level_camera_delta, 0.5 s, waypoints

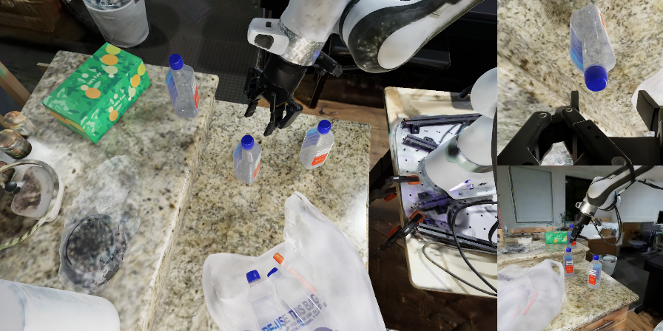R 30 577 391, -33 90 -27, 61 -1 -79, 61. Camera 808, 1 90 44, 100 -1 0

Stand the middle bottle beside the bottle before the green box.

R477568485501501500499
